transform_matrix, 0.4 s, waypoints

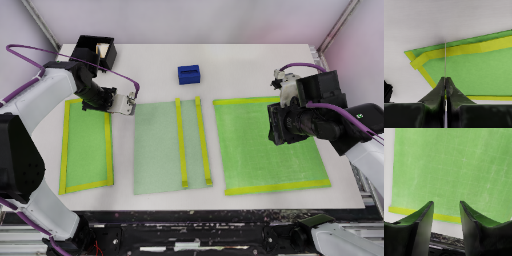R 260 -232 170, 50 14 -86, 27 -96 0, 35. L 411 308 74, 23 -9 -97, -95 20 -24, 0. Camera 3 8 709, 45 -1 -89, -1 -100 1
right matrix: 0.824 0.272 0.498 0.260 0.235 -0.962 0.137 -0.232 0.516 0.004 -0.856 0.170; gripper: 0.035
left matrix: -0.210 -0.951 0.225 0.411 -0.977 0.195 -0.087 0.308 0.039 -0.238 -0.970 0.074; gripper: 0.000

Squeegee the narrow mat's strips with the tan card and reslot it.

right matrix: 0.824 0.274 0.496 0.260 0.236 -0.962 0.138 -0.232 0.515 0.003 -0.857 0.170; gripper: 0.036
left matrix: -0.228 -0.958 0.173 0.448 -0.972 0.214 -0.099 0.316 0.058 -0.190 -0.980 0.061
